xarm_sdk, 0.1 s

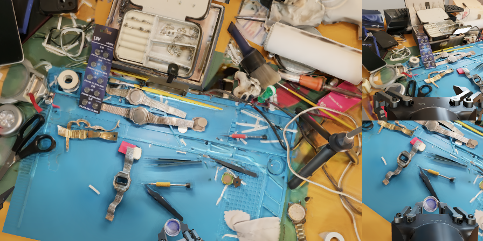R 312 2 38, 32 26 -91, 63 -78 0, 31. L 306 324 124, 79 -24 -57, -29 -96 0, 103. Camera 355 0 770, 21 7 -98, 34 -94 0
right.set_servo_cartesian([311.6, 1.7, 37.6, 179.8, -24.2, 39.1])
right.set_gripper_position(252)
left.set_servo_cartesian([306.2, 324.4, 124.4, 179.8, -55.1, -16.4])
left.set_gripper_position(850)

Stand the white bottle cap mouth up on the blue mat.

right.set_servo_cartesian([300.3, 1.7, 24.0, 180.1, -23.9, 40.0])
right.set_gripper_position(192)
